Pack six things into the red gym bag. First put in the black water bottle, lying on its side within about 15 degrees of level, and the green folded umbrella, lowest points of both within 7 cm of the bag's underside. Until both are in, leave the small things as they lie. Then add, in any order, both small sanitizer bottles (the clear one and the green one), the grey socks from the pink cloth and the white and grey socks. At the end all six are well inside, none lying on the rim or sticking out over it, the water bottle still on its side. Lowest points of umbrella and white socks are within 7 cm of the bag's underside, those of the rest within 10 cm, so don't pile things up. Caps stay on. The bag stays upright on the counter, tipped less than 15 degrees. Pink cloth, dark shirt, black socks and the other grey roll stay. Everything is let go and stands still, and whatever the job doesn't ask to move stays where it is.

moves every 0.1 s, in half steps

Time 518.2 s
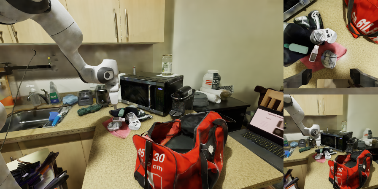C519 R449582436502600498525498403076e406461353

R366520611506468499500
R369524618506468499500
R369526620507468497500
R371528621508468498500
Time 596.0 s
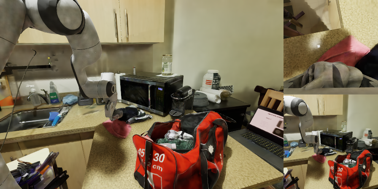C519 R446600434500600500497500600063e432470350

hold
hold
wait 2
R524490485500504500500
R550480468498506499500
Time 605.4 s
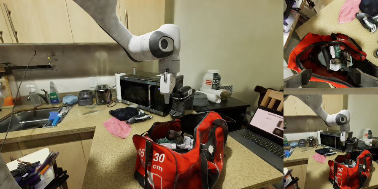C519 R526550376501599490535509593078e432455320

R505500503
hold
hold
hold
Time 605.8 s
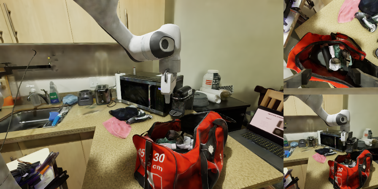C519 R527550377502599490535509593078e433455320

hold
hold
hold
hold
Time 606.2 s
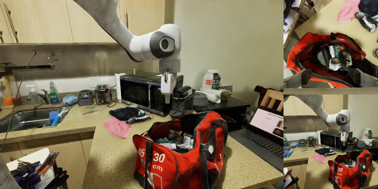C519 R527550377502599490535509593078e433455320

hold
hold
hold
hold
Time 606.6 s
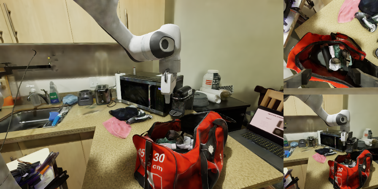C519 R527550377502599490535509593078e433455320

hold
hold
hold
hold
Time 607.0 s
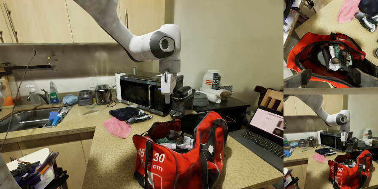C519 R527550377502599490535509593078e433455320

done
